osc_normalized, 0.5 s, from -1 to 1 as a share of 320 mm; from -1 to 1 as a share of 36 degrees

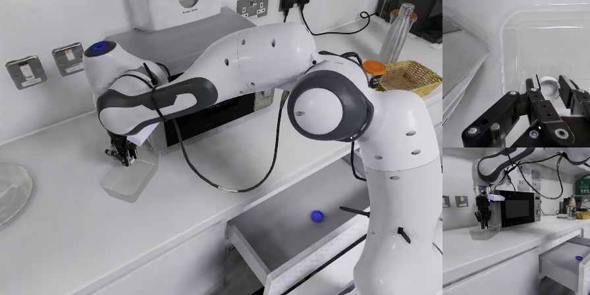R 625 313 47, 2 -1 -100, -57 82 -2, 29. Camera -54 444 741, 59 -38 -71, -53 -85 0

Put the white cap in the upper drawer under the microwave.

[0.002, 0.000, 0.037, 0.002, -0.007, -0.005, 0.99]
